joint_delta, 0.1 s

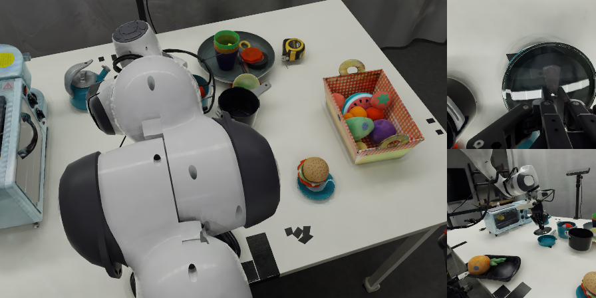R joints -3 32 0 -100 -12 136 10, 679 -61 103, 5 -15 -99, 9 98 -15, 12. Camera 38 -3 926, 55 -16 -82, -28 -96 0

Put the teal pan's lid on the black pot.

R433480545541521447286488
